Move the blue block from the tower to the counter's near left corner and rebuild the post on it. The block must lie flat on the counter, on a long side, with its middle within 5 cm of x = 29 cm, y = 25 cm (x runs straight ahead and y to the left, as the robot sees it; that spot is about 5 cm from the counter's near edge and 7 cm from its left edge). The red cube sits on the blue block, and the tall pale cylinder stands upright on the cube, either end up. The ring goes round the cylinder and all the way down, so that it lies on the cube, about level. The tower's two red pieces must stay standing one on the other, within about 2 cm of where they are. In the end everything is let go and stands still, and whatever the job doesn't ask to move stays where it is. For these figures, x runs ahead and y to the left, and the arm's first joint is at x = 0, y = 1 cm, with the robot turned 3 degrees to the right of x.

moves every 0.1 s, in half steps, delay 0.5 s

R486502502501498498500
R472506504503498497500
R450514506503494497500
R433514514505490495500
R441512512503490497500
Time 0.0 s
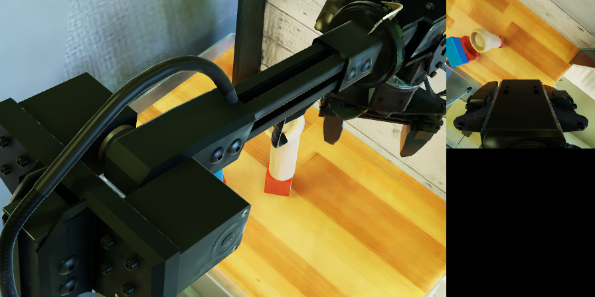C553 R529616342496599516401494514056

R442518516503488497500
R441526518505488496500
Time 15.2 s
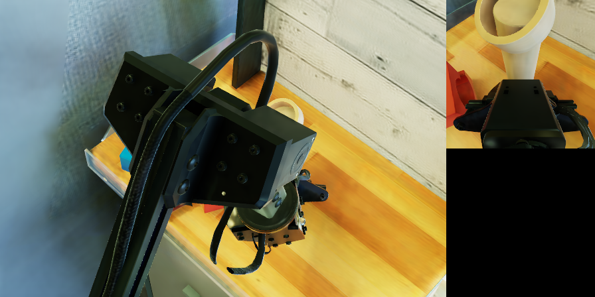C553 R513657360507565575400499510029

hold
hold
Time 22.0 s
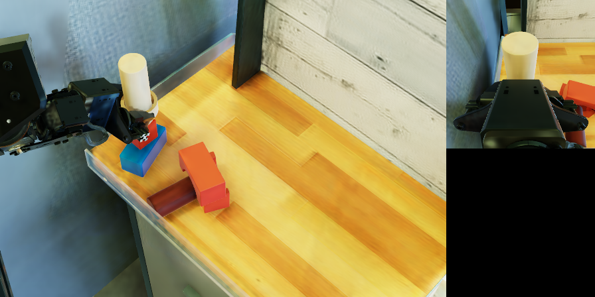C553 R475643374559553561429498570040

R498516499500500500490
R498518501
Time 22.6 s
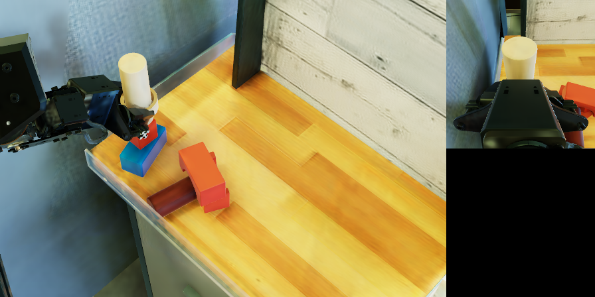C553 R475644373559553561429499570040

R496500499
R496500501
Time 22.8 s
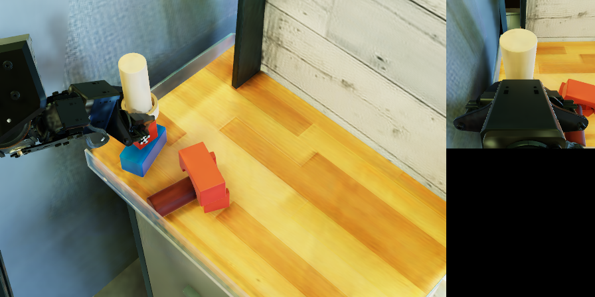C553 R475646373560553560429499571040

R496500501
R496500501
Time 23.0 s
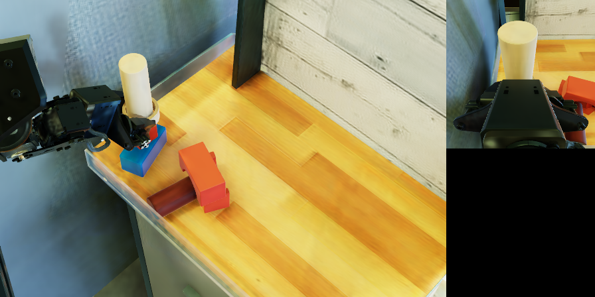C553 R475647373560553560429500571040

hold
hold
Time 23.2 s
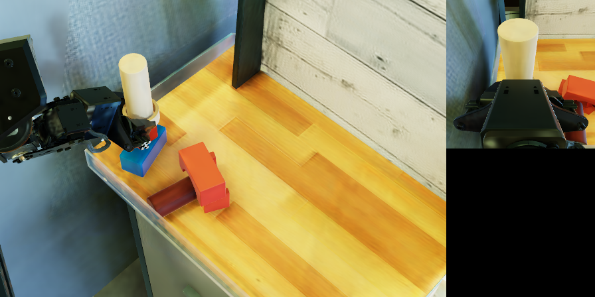C553 R475647373560553560429500570040

hold
R500496500502500501516
R498492501502500501516
R499494498500500500513
R501498498
R494496487
R489494476496500499500
R479488470
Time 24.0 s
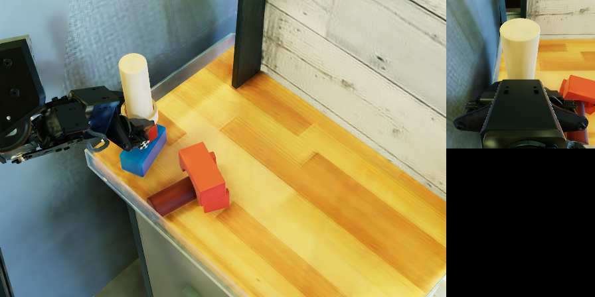C553 R474647373559553561429499570053

R478482473
R479484477
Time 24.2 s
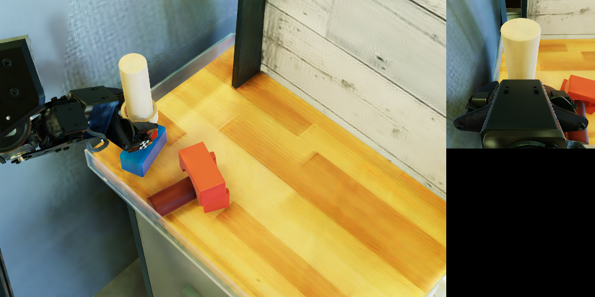C553 R474647373559553561429499570054

R482486480
R489490482
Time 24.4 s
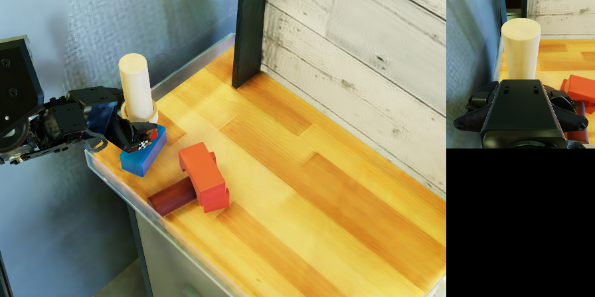C553 R473646371559553561429499570054

R492492486
R494492487
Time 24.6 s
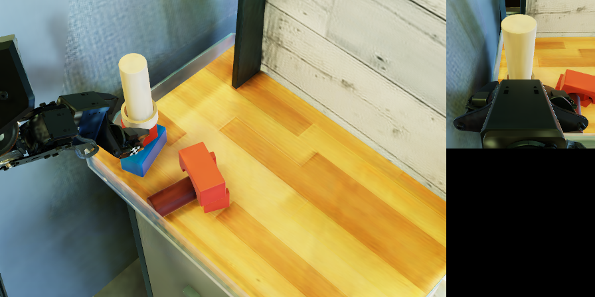C553 R471645369559553561429499570054

R494492485
R494492485
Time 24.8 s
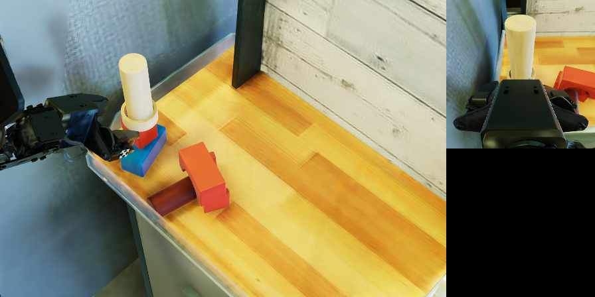C553 R469644367559553561429498570054

R492492488
R495494491
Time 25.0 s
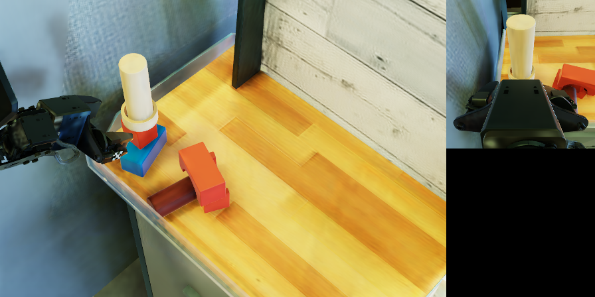C553 R468643367559553561429498570054

R500498492
R502498493
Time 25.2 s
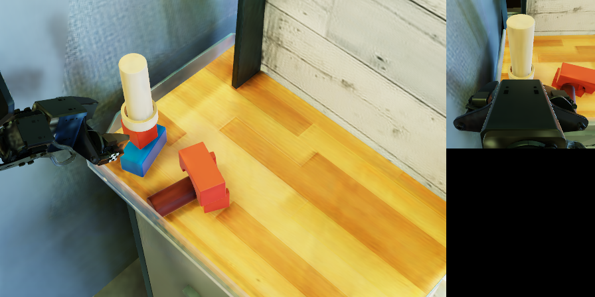C553 R467643366559553561429498570054

R503498495
R503498495
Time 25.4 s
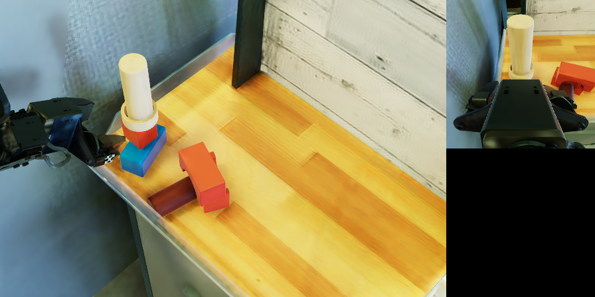C553 R466642365559553561429498570054

R503498495
R503500495
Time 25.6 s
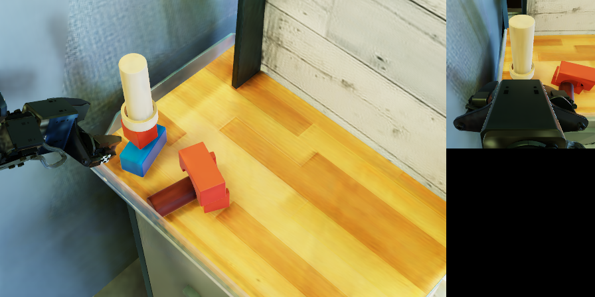C553 R466642365559553561429498570054

hold
hold
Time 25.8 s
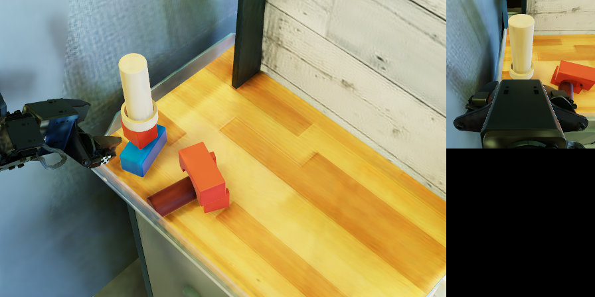C553 R466642365559553561429498570054

hold
hold
hold
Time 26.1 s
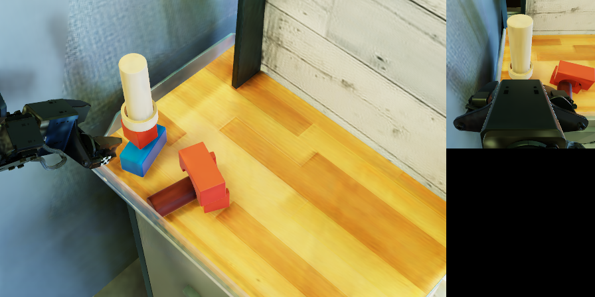C553 R466642364559553561429499570054

hold
hold
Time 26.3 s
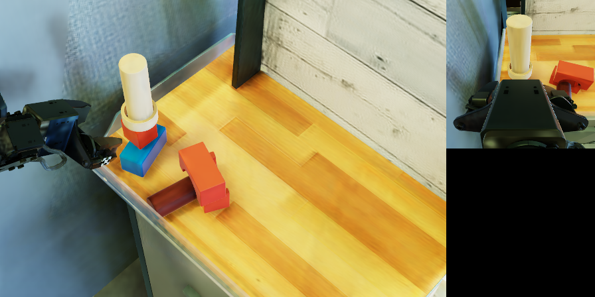C553 R466642364559553561429499570054

hold
hold
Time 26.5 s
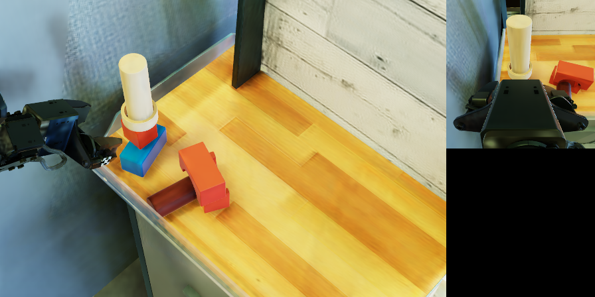C553 R466642364559553561429499570054

hold
hold
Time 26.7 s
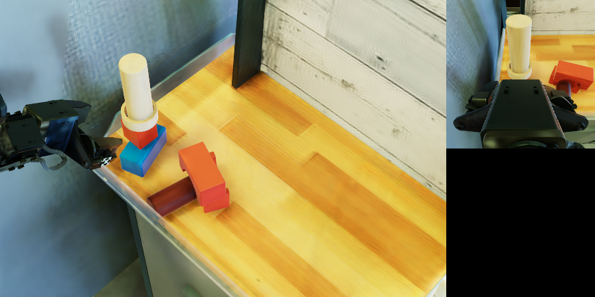C553 R466642364559553561429499570054

hold
hold
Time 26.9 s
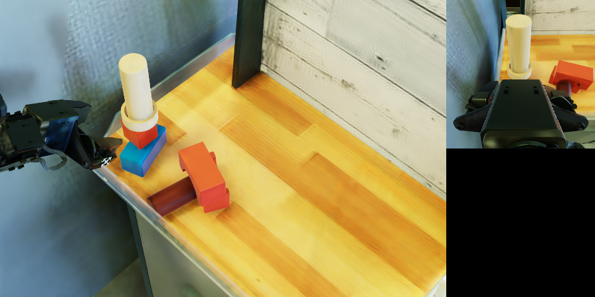C553 R466642364559553561429499570054

hold
hold
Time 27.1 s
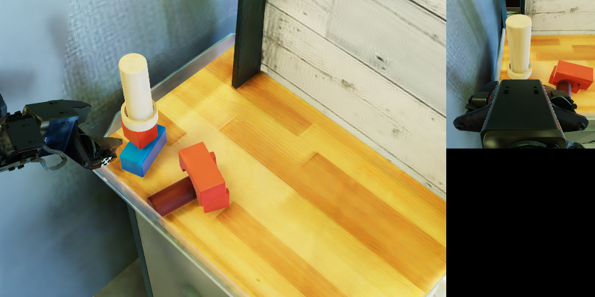C553 R466642364559553561429499570054

done
